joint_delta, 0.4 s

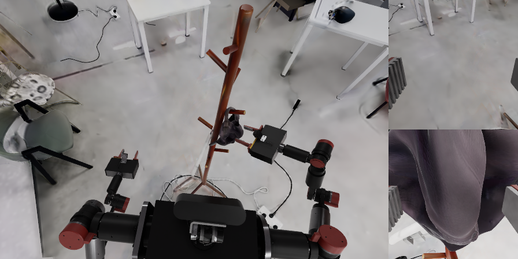R joints 149 -63 -99 -111 80 88 -7, 404 -145 1229, 47 81 -34, 87 -49 4, 67. L joints -49 -88 105 -140 26 35 -18, 387 407 938, 92 0 -40, -1 -100 -2, 70. Camera -36 40 2012, 49 2 -87, 9 -100 3

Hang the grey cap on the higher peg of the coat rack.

R500509512493513507503503
